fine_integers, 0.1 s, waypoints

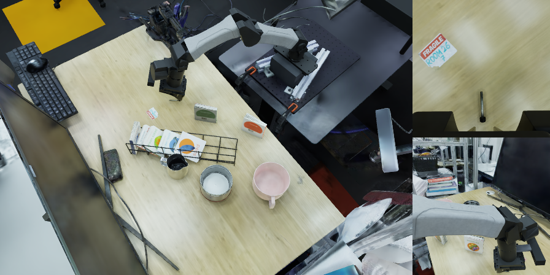R 476 -191 35, 16 -17 -97, -71 -70 0, 25. Camera 942 470 1245, -30 -33 -89, -74 67 0
47629,-19132,3491,27937,-11676,3338,2452

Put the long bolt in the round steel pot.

48059,-19253,2091,27951,-11651,3360,2400
